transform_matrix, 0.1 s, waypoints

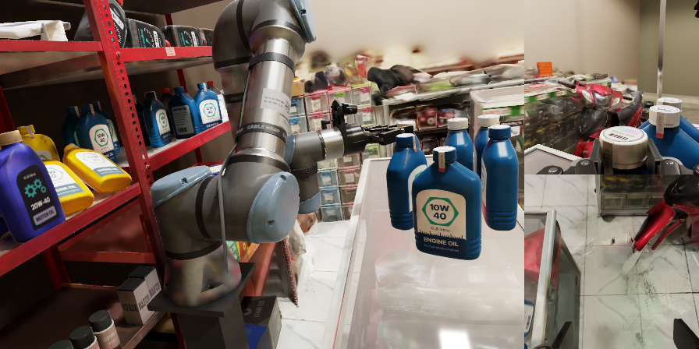R 376 -456 408, 46 -2 -89, -1 -100 2, 87. L 408 -1 190, 47 -88 0, -88 -47 0, 41. Camera -551 8 391, 89 36 -28, 32 -93 -16
right matrix: 0.887 -0.010 0.462 0.376 0.002 -1.000 -0.024 -0.456 0.462 0.022 -0.887 0.408; gripper: 0.087
left matrix: 0.006 -0.884 0.467 0.408 -0.002 -0.467 -0.884 -0.001 1.000 0.005 -0.004 0.190; gripper: 0.041

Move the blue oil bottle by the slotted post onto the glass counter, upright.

left matrix: 0.005 -0.878 0.478 0.408 -0.003 -0.478 -0.878 -0.001 1.000 0.003 -0.005 0.192; gripper: 0.068
